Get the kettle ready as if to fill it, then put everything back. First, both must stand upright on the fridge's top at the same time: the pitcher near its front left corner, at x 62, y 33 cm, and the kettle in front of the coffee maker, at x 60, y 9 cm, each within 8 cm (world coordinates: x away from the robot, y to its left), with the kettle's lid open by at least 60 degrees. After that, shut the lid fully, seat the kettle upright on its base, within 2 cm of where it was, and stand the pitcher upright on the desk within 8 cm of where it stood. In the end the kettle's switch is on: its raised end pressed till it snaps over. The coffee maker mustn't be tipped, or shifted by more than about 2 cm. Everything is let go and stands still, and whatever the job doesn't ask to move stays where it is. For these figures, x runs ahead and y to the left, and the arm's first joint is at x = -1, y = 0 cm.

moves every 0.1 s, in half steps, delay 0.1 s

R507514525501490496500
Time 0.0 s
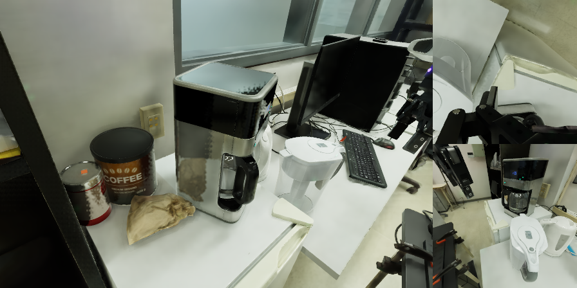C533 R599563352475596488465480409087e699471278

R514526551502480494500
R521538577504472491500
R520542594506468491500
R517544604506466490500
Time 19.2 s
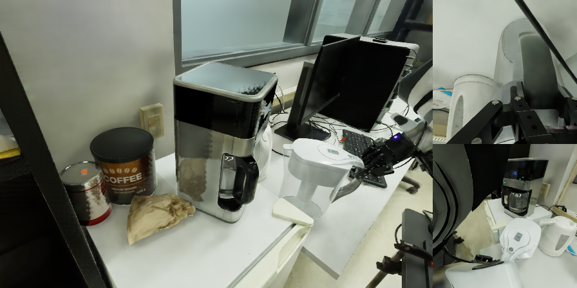C533 R619614394446583513477500403034e652466320

R497514501500496500530
R496514500500496500530
R499512502500498500522
R500508506501498498513
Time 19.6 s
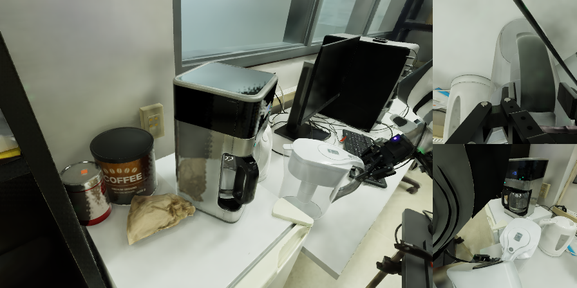C533 R618615393446583511479500402055e651467320

R501502509
R501498509
R502498505
R501498503
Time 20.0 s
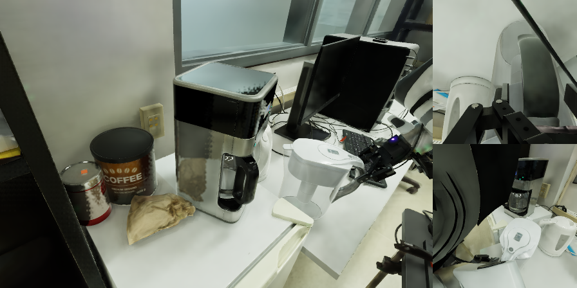C533 R618616394446584511480500402064e650467321

hold
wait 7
R493496501499502502500
R486496503
R486496503
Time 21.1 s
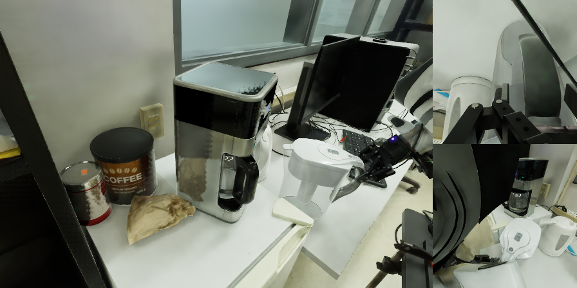C533 R618616394446584511480500402064e650467322

R481494503500502504500
R481494505
R479494504
R476496506500504504500
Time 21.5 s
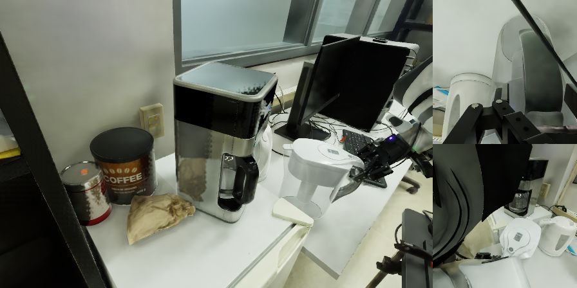C533 R616616394445583512479500402064e649467321

R479496504
R486498503
R491500501
R494500500
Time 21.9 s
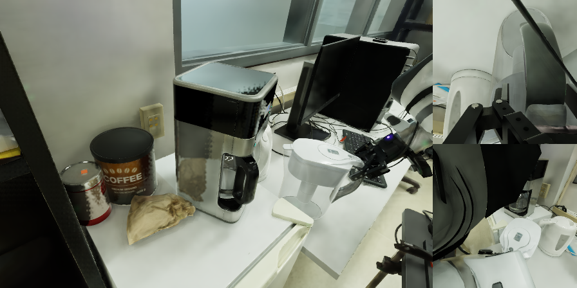C533 R614615395444582513478500402064e649467321

R494502500
R494502500
R496502499
hold
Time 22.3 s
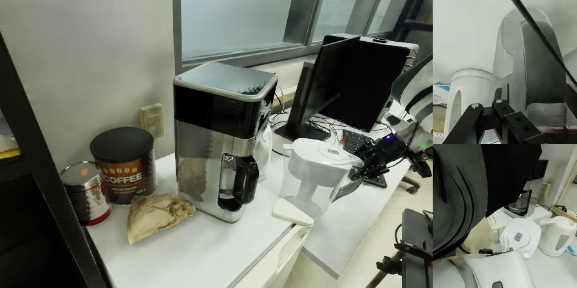C533 R613615395444582513478500403064e649467321

hold
hold
hold
hold
hold
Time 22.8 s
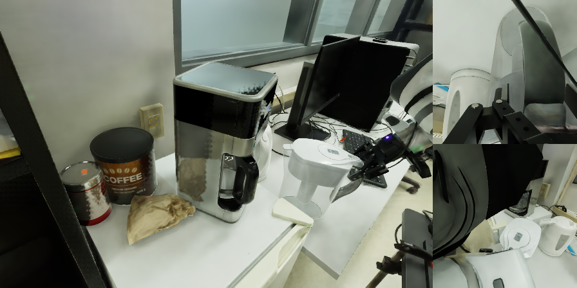C533 R613615395444582513478500402064e649467321

hold
R500500500500500500460
R500500500500500500460
R500500500500500500460
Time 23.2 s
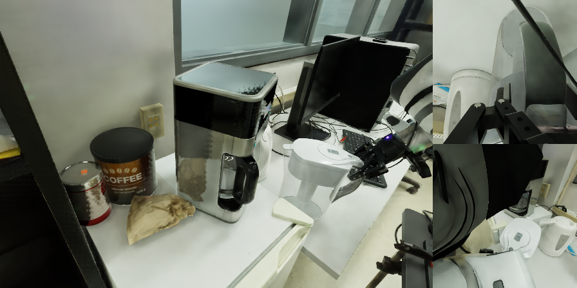C533 R613615395444582513478500403055e649467321

R500500500500500500460
R494498500499498502460
R494498500499498502466
R494498500499498502466
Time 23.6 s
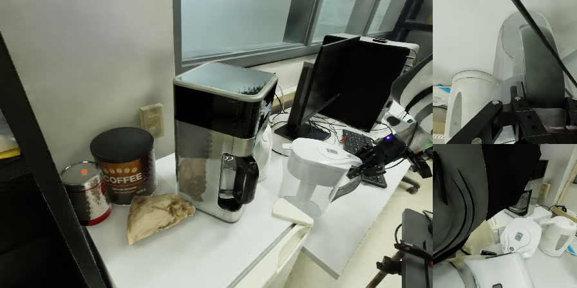C533 R614616395445582513477500403034e649467322

R494498500499498502466
R494498500
R494498500
R494498498
R496498499
hold
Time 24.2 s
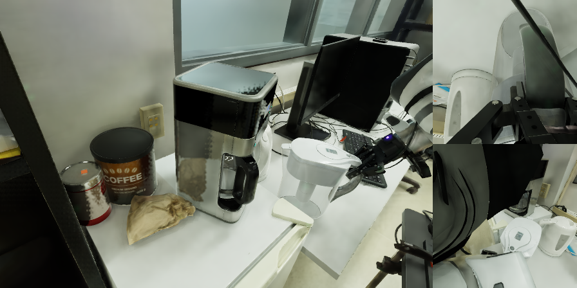C533 R613615395444582512478500402034e648468322

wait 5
R501490498
R501480498
R501466498
R501452496
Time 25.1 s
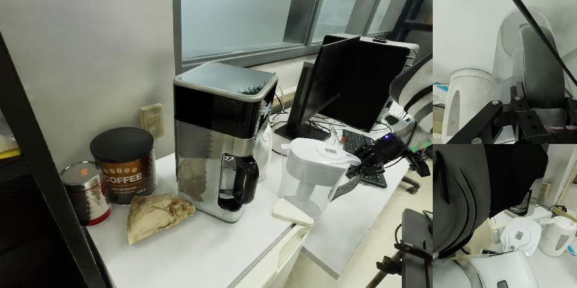C533 R613615396444582512479500402034e648468322

R501454496
R503458499504506501490
R504462500506506502490
R504464500506506502490
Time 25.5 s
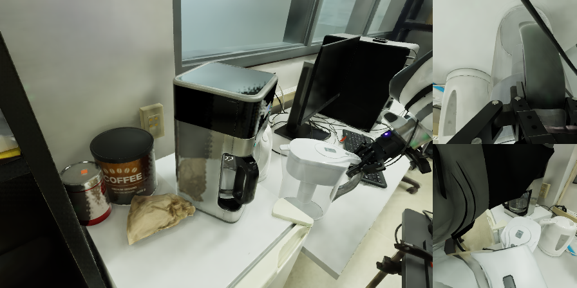C533 R613614395445583509481498402034e650467320

R504466501506506502490
R504466501505508504490
R503466503505506504490
R500468506505504504490
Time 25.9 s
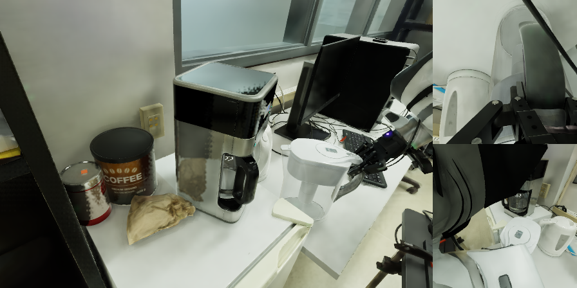C533 R614613394446583510480498402034e651466319

R494472509504502506490
R494478509504502506490
R498488506
R500498504
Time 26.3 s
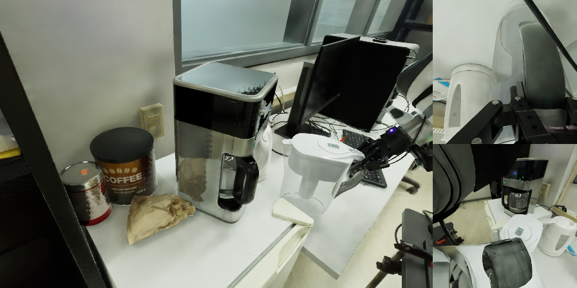C533 R613609395444582513478500402034e654465317

R501504503
R499506502
R499506502
R499506504
R499506504
R501478492
R503450482500498500490
R504406467500492500490
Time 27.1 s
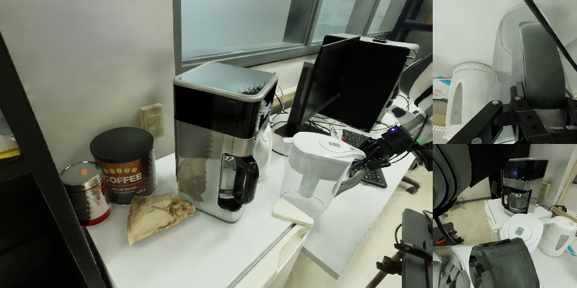C533 R613608395444582512478500402034e656464315

R506364457500486500490
R504332457503482503490
R503362467506488507490
R503358467505486509490
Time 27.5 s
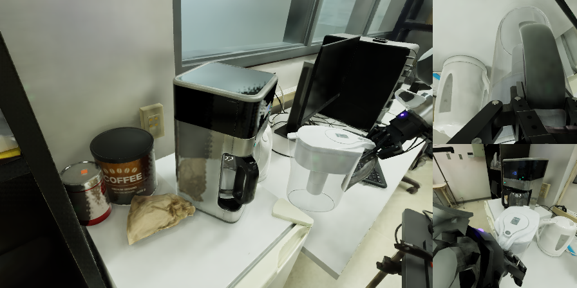C533 R614594391446584506487499401034e668462303

R490372455501478507490
R479376444499470502490
R461396437499468502490
R451416435500470500490
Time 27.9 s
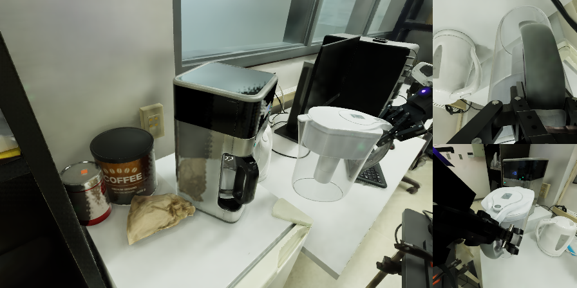C533 R612576385442582500500500400034e680463288

R444432435500470500490
R460454454499478497490
R455466452499478497490
R447472449499478497490
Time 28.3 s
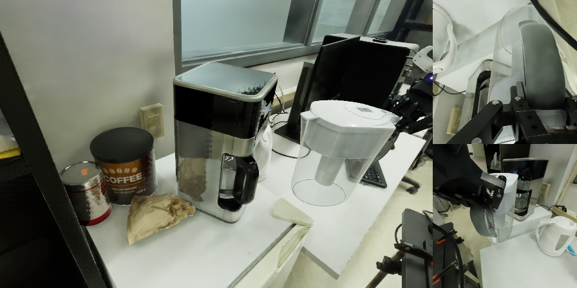C533 R605567374442581491517501401034e685465281

R436474440499474497490
R447476451499478497490
R444480447499478497490
R442480447499478497490
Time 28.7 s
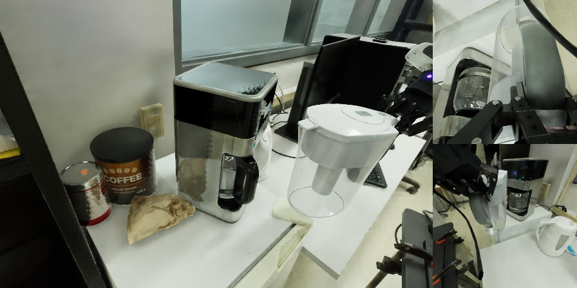C533 R597566366444581484528501404034e686465280

R433482441499476497490
R444482452499482497490
R439482452498484499490
R433482452497486501490
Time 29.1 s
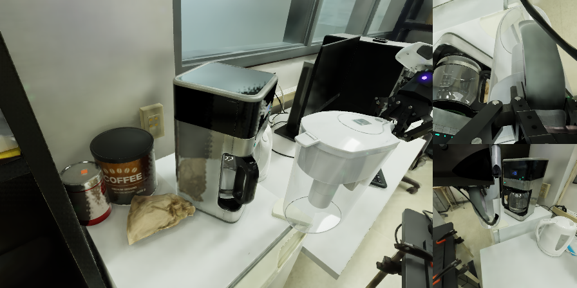C533 R590565358448582478540501408034e687465281

R423482445497486501490
R431484457497488501490
R426486460498492499490
R420490464498494499490
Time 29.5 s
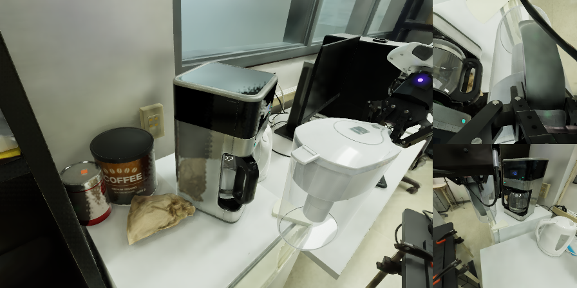C533 R582565349450582473548501412034e687465283

R407492463498496499490
R417494475
R413498476
R408500476
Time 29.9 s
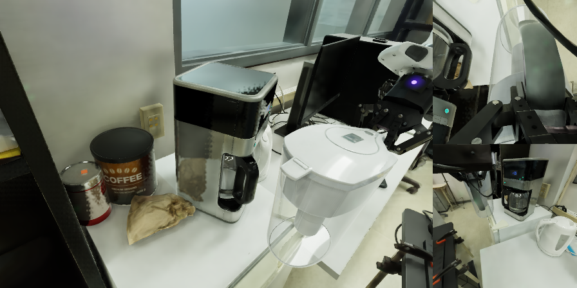C533 R572564340451582470553501415034e685464285

R399502473
R411500480
R407502480499506497490
R400504480498510499490
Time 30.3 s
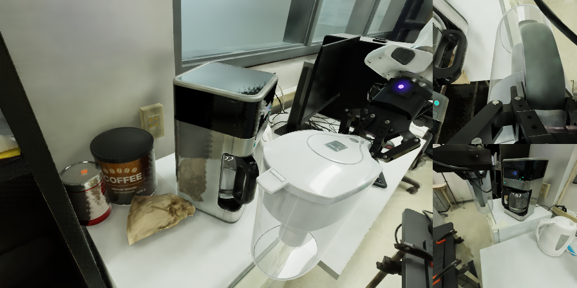C533 R563565335451582470553501415034e681463287

R391506476498512499490
R404506481498510499490
R400508480499512497490
R396508480499516497490
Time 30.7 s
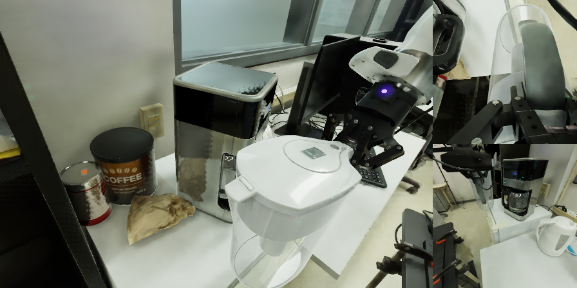C533 R553566330450582471551500414034e675462290

R387510476500520500490
R400508481500516500490
R399510479500516500490
R394512479498518499490
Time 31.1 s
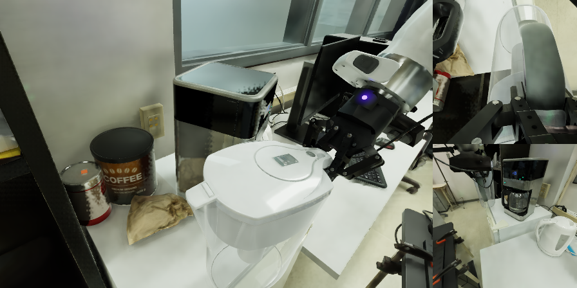C533 R541567325449582474545500411034e666461293

R384514477500522500490
R398512481500518500490
R395516477500518500490
R391518476500518500490
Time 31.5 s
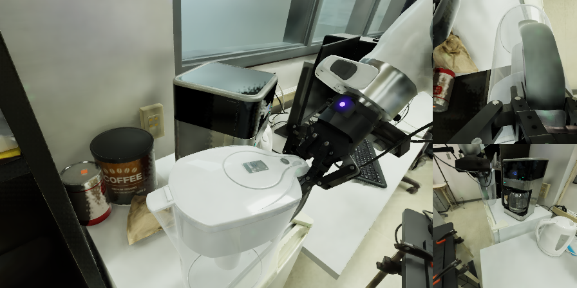C533 R530569321448582478538500408034e658461294

R384520473499520502490
R397518476499518502490
R397524476499516502490
R403528478499516502490
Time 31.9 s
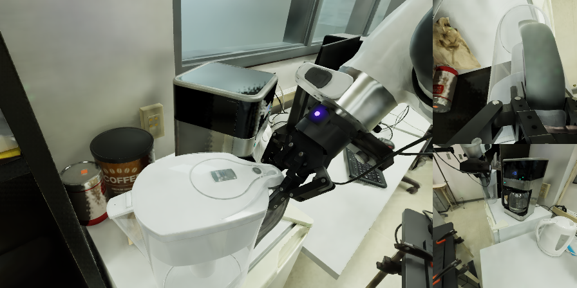C533 R520571317446582481532499405034e649462296

R412526484501516503490
R429536489501512503490
R445542493501508503490
R456542497501506503490
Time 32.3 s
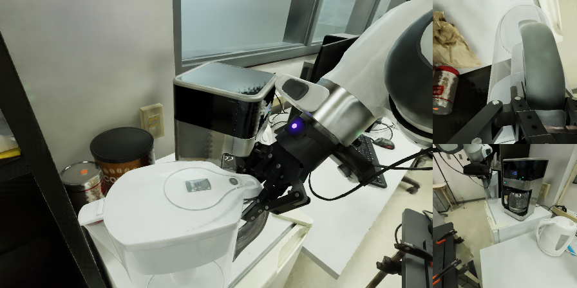C533 R513574314446582484528499404034e642464297

R463540500
R465528501
R468524500
R468520500
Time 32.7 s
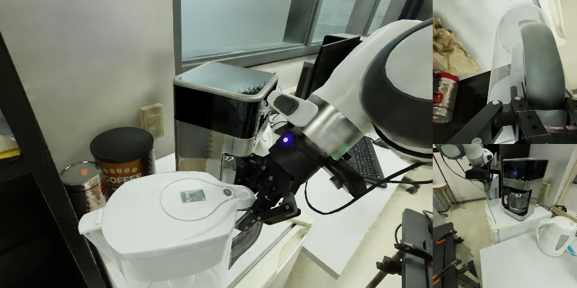C533 R512580314446583484526498403034e638465298

R468520498
R470522499
R472526500
R474526500
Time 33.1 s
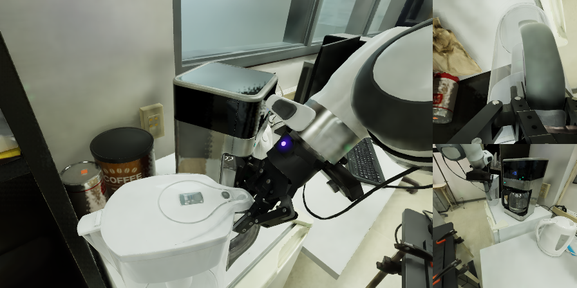C533 R511581314445582484526498403034e636466298

R475524499
R477524499
R477522499
R478522500
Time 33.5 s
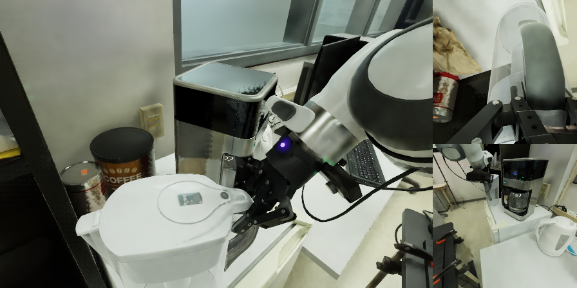C533 R511581314445582484526499403034e635466298

R478522500
R480522501
R487522501
R495520502
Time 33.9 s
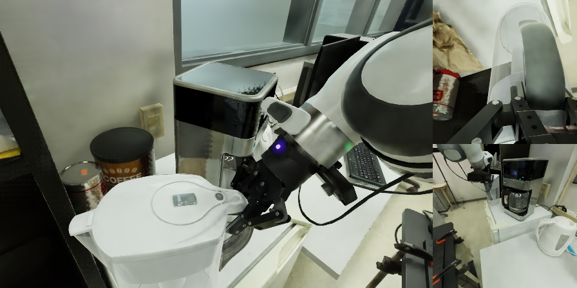C533 R508582314444581485525500403034e634467298

R500500500500500500490
R500500500
hold
hold
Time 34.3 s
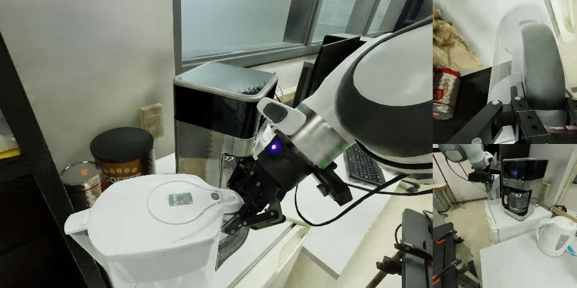C533 R507582314443581485525500403034e633467298

hold
R504500500
R504500500
R506504500
R506508500
R506508500
R506508500
R506508500
R506508500
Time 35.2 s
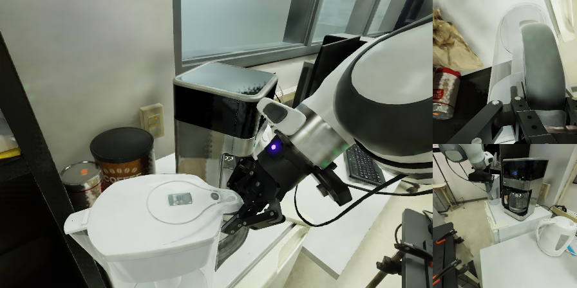C533 R507582314443581485525500403034e633467298

R506508500
R506508500
R506508500
R506508500
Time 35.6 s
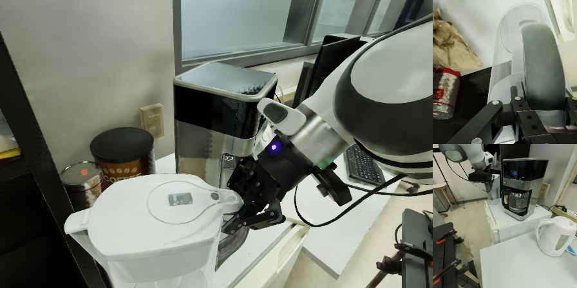C533 R507582314443581485525500403034e633467299

R506506500
R506506500
R506506500
R504506500
R504506500501500498540
R504506500501500498540
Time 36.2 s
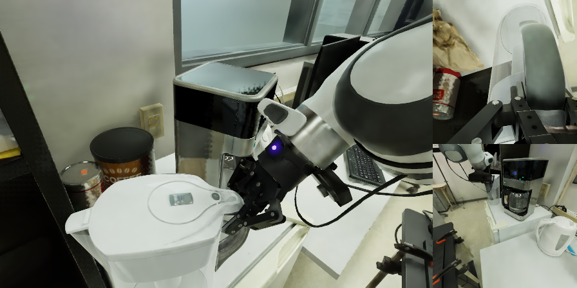C533 R507582315443581485525500403034e632467299

R503504499500500500540
R501502496500500500540
R501500496500500500535
R503500499498500499526
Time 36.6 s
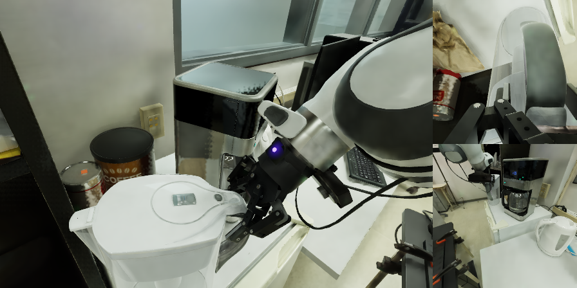C533 R508583314443581486525501403071e632467299

R502500501498500499517
R502500501498500499507
hold
hold
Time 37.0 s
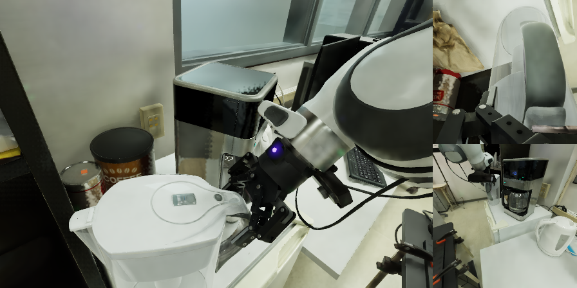C533 R508583315443581486525501403087e632467299

hold
hold
hold
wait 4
R528490505499502497500
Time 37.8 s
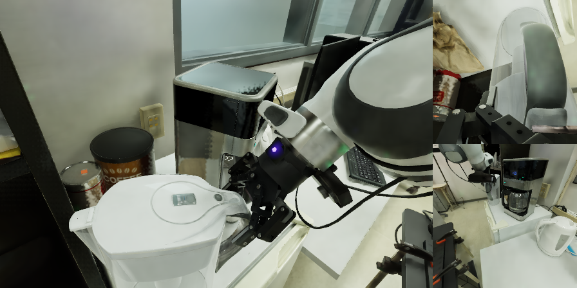C533 R508583315443581486525500403087e633467299

R558482512500504496500
R556480510
R575474511500508494500
R588472512499512493500
